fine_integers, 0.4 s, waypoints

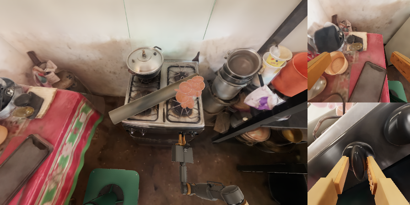R 480 -568 29, 100 -1 -1, -1 -82 -58, 21. L 337 496 465, 76 1 -65, 0 -100 -1, 72. Camera 312 -413 867, 43 4 -90, 5 -100 -2
48041,-56793,2893,-18751,6105,-18712,2062,33693,49581,46455,-28443,45,-13034,7200

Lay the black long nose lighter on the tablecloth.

47531,-56669,2929,-18921,5990,-18733,3068,33689,49577,46464,-28441,47,-13039,7200
